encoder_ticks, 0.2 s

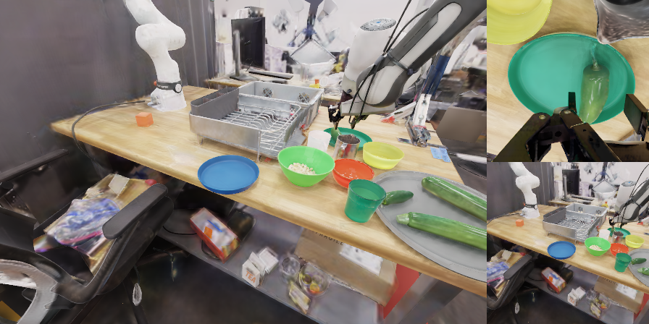R joints 1 52 -14 -92 -19 161 43, 741 -171 86, 27 -33 -91, 56 82 -13, 53. Camera 263 485 390, 75 -38 -54, -45 -89 1
2064,2638,1883,998,1835,3884,2534,53

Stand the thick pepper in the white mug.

2054,2680,1891,1055,1840,3877,2525,53
